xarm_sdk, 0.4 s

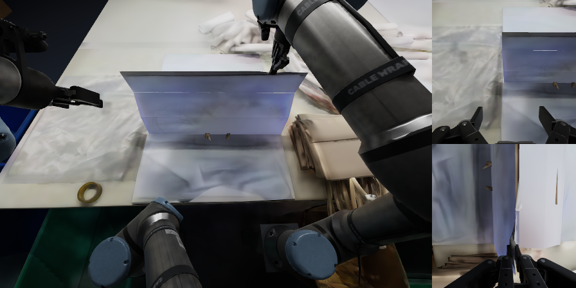R 593 -245 353, 0 0 -100, 100 -3 0, 8. L 375 331 423, 49 -2 -87, -2 -100 1, 87. Camera 74 -7 751, 47 -2 -88, -3 -100 1
right.set_servo_cartesian([593.1, -244.7, 352.8, -179.9, 0.1, 88.4])
right.set_gripper_position(82)
left.set_servo_cartesian([375.3, 330.6, 423.2, 179.1, -29.1, -0.7])
left.set_gripper_position(844)

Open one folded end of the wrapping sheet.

right.set_servo_cartesian([556.8, -243.8, 359.5, -179.4, 0.0, 88.9])
right.set_gripper_position(0)
